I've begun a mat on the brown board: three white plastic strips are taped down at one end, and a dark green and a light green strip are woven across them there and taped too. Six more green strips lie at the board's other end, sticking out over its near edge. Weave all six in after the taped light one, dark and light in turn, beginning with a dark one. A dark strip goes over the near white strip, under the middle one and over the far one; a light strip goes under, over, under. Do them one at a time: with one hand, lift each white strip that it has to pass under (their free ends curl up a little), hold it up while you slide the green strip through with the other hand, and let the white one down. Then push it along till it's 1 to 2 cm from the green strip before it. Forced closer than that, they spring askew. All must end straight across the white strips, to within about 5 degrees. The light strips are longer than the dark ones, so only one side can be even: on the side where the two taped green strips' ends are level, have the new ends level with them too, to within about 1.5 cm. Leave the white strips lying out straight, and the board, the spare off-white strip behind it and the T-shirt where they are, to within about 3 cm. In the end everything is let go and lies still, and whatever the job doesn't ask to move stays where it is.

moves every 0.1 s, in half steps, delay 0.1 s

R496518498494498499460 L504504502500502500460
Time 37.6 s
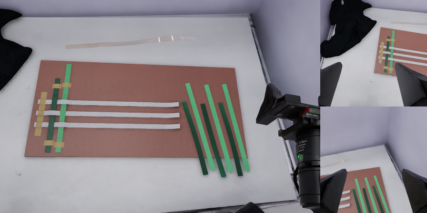C566 R573605307513501599599503487094 L417615285486532594598493517094

R493534495490496499460 L509506505500504500460
R489564491482494498460 L517512510500508502460
R483584486476490499470 L523516513500510502475
R482590480474488501475 L518518514500508502480
R480592478471488503487 L522520519502508500491
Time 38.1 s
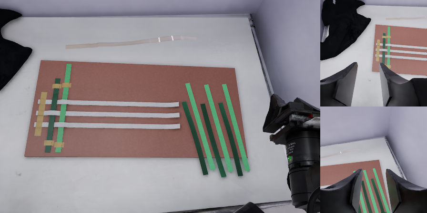C566 R572614307511510599599499489033 L421618286494535594600495508036

R478594479471488503500 L531522524504512498500
R474598479470486503500 L543522527506518499500
R480576482477488503500 L536510522508516497500
R480574480477488503500 L539508525510516497500
R480576480477488505500 L547510530510522497500
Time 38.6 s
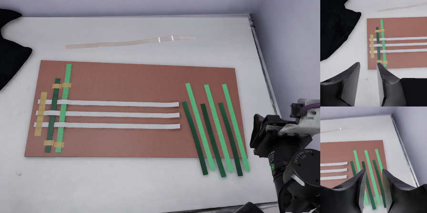C566 R568631304505527596600496496027 L427626290503539592600498498032

R476590479473488505500 L562522535510530497500
R480572484477490503500 L553512528510526497500
R480572482477490503500 L557510529510530497500
R478574481477488505500 L563506531510532497500
R476588479473488505500 L572518536510536499500
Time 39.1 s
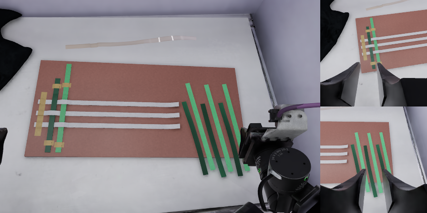C566 R566645301501541591600495501027 L436633295515540591599498485032

R480570482479490506500 L561514531508532499500
R480568482479490506500 L565516532508532499500
R480570484479490506500 L569512532510534497500
R478586481475488505500 L576520537510538499500
R482568484479490504500 L563512531508532499500
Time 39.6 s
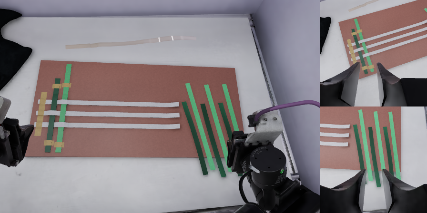C566 R562661298495555583599495509027 L446640300529542586595499468032

R480566486479492506500 L565510532508534499500
R477566487479492506500 L567508530510536497500
R476584485475490505500 L575518533510540497500
R477568489479492504500 L564510525510534497500
R477564493481492506500 L565512528510534497500
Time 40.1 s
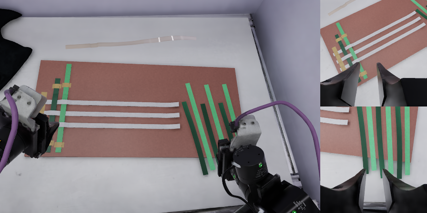C566 R560677294492569572599495516027 L457648305544545578587499451032

R472562497483492508500 L569510530513536495500
R472578495479492508500 L577516533513540495500
R476558495485494506500 L561506527513532495500
R478550499491494507500 L565508528511536495500
R477546505497496510500 L569508528513538495500
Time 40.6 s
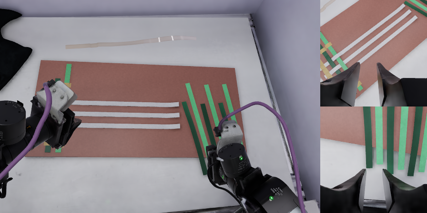C566 R558691291490580560598497521027 L467657311555548568578499437032

R479556506495496507500 L579516533511542495500
R483548504497498508500 L585526534510544497500
R485532508501498508500 L587522534511546495500
R484516512507500509500 L585510532513546493500
R486504513507500507500 L587502534515546492500
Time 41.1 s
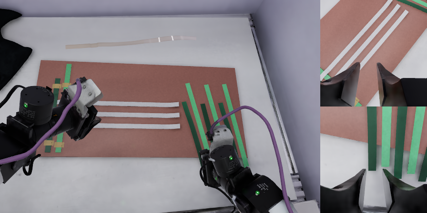C566 R557702289488583555597498523027 L479669317566553553564497423032

R488498513507500507500 L590492539517548490500
R493494511505502507500 L588482538517544488500
R493494509506502505500 L588488538517546490500
R493496505 L588494536515546490500
R493496505 L583494534515544490500
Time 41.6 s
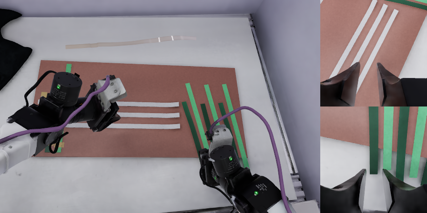C566 R556702291487582556597500523027 L491678323576554536545495411032

R497496506 L583500532513544491500
R498498504 L583504530511546491500
L579498527511544491500
L578508523507544493500
L569514514505540494500
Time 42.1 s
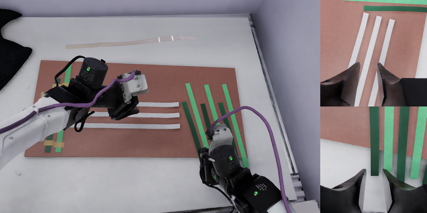C566 R555702291486581557597501522027 L505685331582553520525497403032

L565512510503538494500
L554516502502530496500
L545512495501524494500
L537506492501520494500
L533500494501516494500
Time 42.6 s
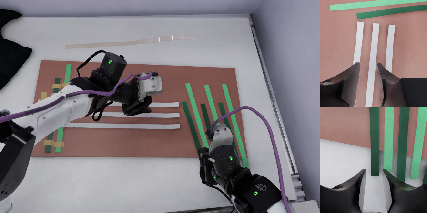C566 R555702291486581557598501522027 L514692334584554507511497401032

L530494497503514492500
L527488497503512492500
L525488497503512492500
L526486499505510491500
L526486499505510491500
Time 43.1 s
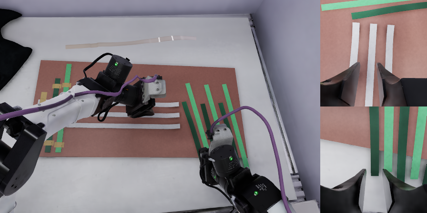C566 R555702291486581557598501522027 L517696333583555504508495400032

L526486499505508491500
L524484501505508491500
L520480500505508491500
L516478502505506491500
L516476502503506492500
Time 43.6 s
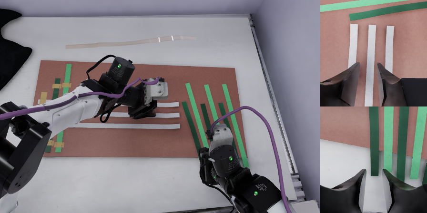C566 R555702291487581558598501522027 L518698333584555503507496400032

L516476502503506492500
L514478500503506492500
L514480500503506492500
L510484497503506494500
L508488499502504496500
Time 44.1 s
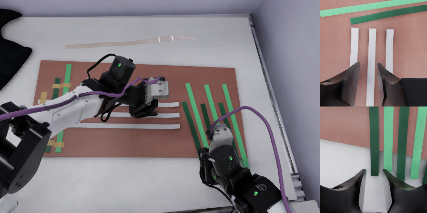C566 R555702291486581558598501522027 L519696333585553503505497400032

L504490502
L500496502
hold
hold
hold
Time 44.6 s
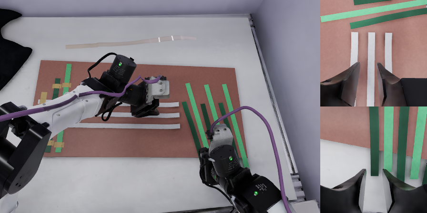C566 R555702291486581558598501522027 L520695333586551502504497400032

R498514498 L506502501
R496528496 L514504500
R496526498 L534510500
R496512504 L554516500
R495496511504502504500 L562524501
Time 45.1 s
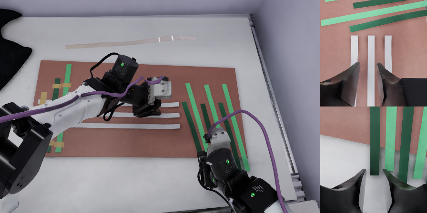C566 R555706290487582556597500523027 L523695333586551501502499400032

R495494511504502504500 L558528503498494504500
R495494509 L545526507498490504500
R495496507 L533524512498488504500
R495496506 L524522515498488504500
R497496506 L518522514500488504500
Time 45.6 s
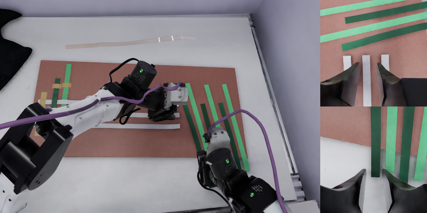C566 R555706290486581557597500523027 L534698331586550498499498400032

R498496504 L515520514500490504500
R498496502 L509522511500490504500
R496498500 L507522513500490504500
R496498500 L505524513500490504500
L503522512500490504500
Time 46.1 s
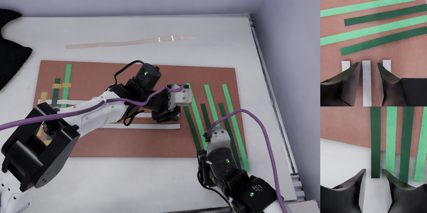C566 R555706291486581557597500523027 L536701331586551499500498400032

L503520512500492502500
L501514510500492502500
L501510512500492502500
L499510510500492504500
L499510510500492504500
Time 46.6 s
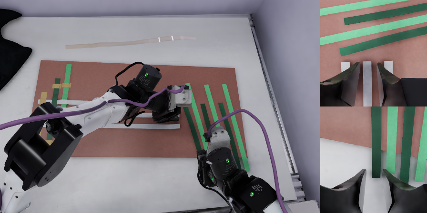C566 R555706291486581557597501523027 L537703332586550499500498400032

L499510510500492504500
L499510508500492504500
L499506506500494502500
hold
hold
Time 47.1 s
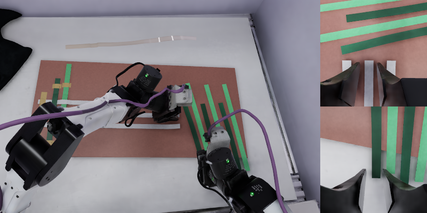C566 R555706291486581557597501523027 L537704333586552501503498400032

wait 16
R502504500 L500502496
R502508500 L501504494
R502518498 L501504494
R500528498 L501504494
R502532496 L498506496498500502476
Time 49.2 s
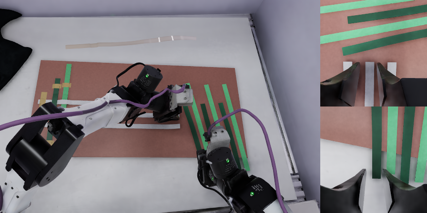C566 R554705291485580558597501523027 L537704333586551502504498400032

R505536493 L496506498498500502476
R507532491 L496506498498500502483
R505524493 L496506498498500502495
R507522493498500498482 L496506498498500502495
R507522491498500498482 L496504498498500502495
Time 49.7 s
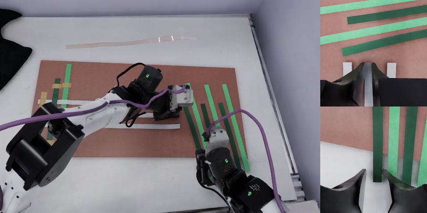C566 R554707292485580558597502523024 L538704333586551502504499400014

R507524489496500498488 L496500498498500496490
R507520489 L494494497499500490490
R505510494 L494482499499500478504
R504506496 L494466497498500468500
R505500494 L490452499499500460500
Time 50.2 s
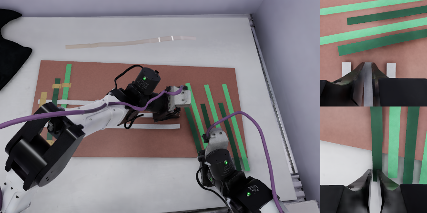C566 R554709291485580558597502523008 L537704332589546503503499400014

R505494494 L490444499497500457490
R505492494 L492444499496502465490
R507478493 L494430499498504462504
R509464493 L494420497501504456500
R509458493 L494418497503504456500
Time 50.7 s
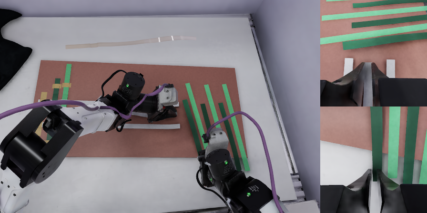C566 R555709291485580558597501523008 L535701333596529504505497400014

R504452500 L498420496503506458490
R500460502 L504430496504506468490
R498470502 L506448497504506478504
R496476504 L502468498501504488500
R495476506 L500480500501502494500
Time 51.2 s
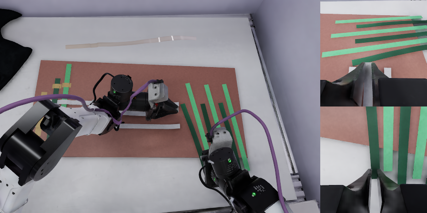C566 R556706290487582556598501521008 L534693333599511503504497400014

R493474507 L498488500498502496490
R493474507504496502500 L498490500
R493476507 L498490500500502498504
R495484506 L498494500
R500494502 L500496500
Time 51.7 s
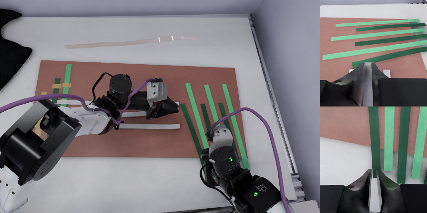C566 R555703291486581557597501522008 L534691332600509503503497400014

L500496500500500500490
L500496500
L500496500500500500504
hold
hold
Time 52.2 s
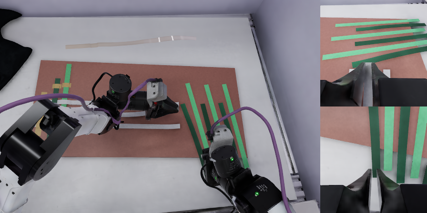C566 R555703291486581556597501523008 L534691332600509502503497400014

L500496500500500500490
hold
L500496500500500500504
hold
hold
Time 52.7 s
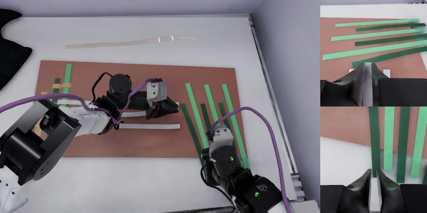C566 R555703291486581556597501523008 L534691332600509502503497400014

L500496500500500500490
hold
L500498500500500500504
hold
hold
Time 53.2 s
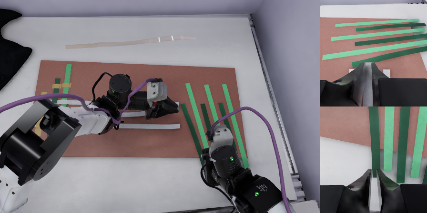C566 R555703291486581556597501523008 L534691332600509502503497400014

L500498500500500500490
R498502500502500500518
R498504500502500500518 L500498500500500500504
R496510500502500500513
R498516500
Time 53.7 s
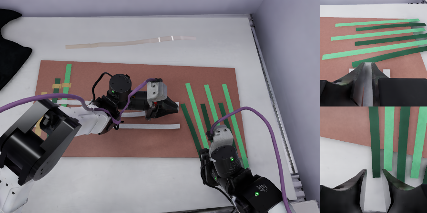C566 R555702291486581557597501523025 L534691332600509502503497400014

R498518500 L502496500500500498490
R500522496
R503524492 L502496500502500498504
R505524491
R507522491496504496500
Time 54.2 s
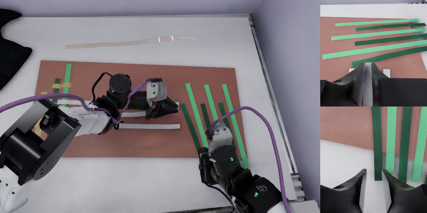C566 R554702292484579559597502524025 L534691332600509502503496400014

R507520493496504496500 L502496500502500498490
R507520493496504496500
R507520493496504496500 L500496500502500498504
R507518493
R507512495
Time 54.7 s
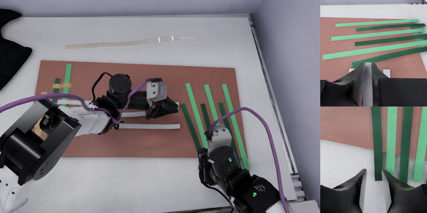C566 R554703291485580558597502523025 L534691332600509502503496400014

R504506496 L500500500502500500490
hold
L500502502500500500504
hold
hold
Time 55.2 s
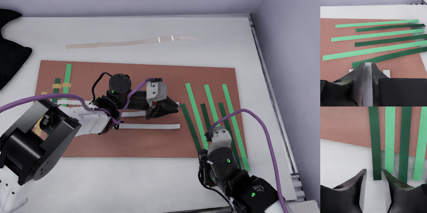C566 R555705291487581558598501522025 L534691332600508502502497400014

L500502502500500500490
R502504500500492500500
R504510500500488500500 L500500502500500500504
R504510500500488500500
R500504500500488502500
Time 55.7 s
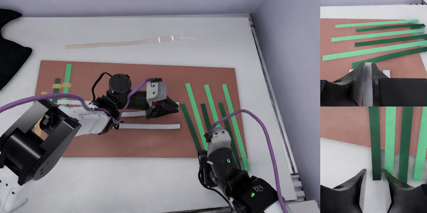C566 R556706290486581557597500523025 L534691332600508502502497400014

R494498501502490502500 L500502502500500500490
R494496503500492502500
R496498502500494502500 L500502500500500500504
L500500500
R496496502
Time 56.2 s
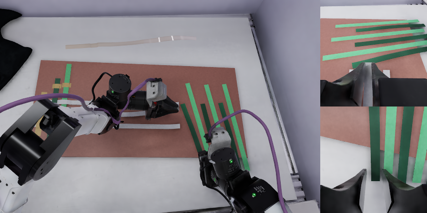C566 R556706291485581557597500526025 L534691332600508502502497400014

L500502500500500500490
hold
L500502500500498500504
L500502502
hold
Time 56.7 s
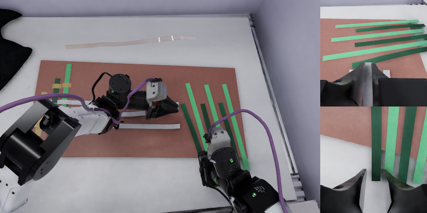C566 R555706291483581556596501528025 L534691332600508502502497400014

R500502502 L500502502500498502490
R500506500
R500516500 L500502500500498502504
R502524498
R502526496
